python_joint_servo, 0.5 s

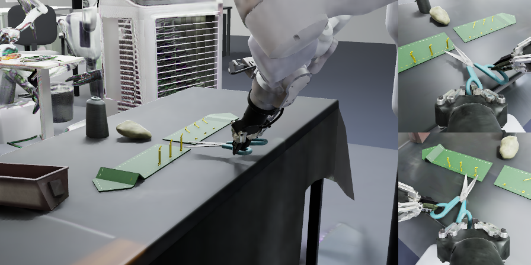R joints 17 48 -80 118 111 -19 44, 414 5 41, 39 37 -84, 58 -81 -9, 11. L joints 0 -27 67 -126 -93 20 -40, 399 99 37, 49 -35 -80, -47 -88 9, 13. Camera -113 1164 433, 48 -83 -28, -87 -50 0
right.servo_j([0.297, 0.838, -1.404, 2.058, 1.931, -0.330, 0.764])
right.gripper.move(0.011)
left.servo_j([-0.001, -0.473, 1.174, -2.197, -1.623, 0.354, -0.699])
left.gripper.move(0.013)

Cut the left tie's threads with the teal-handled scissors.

right.servo_j([0.302, 0.907, -1.371, 1.967, 2.002, -0.310, 0.803])
right.gripper.move(0.000)
left.servo_j([-0.028, -0.539, 1.142, -2.120, -1.710, 0.350, -0.750])
left.gripper.move(0.000)
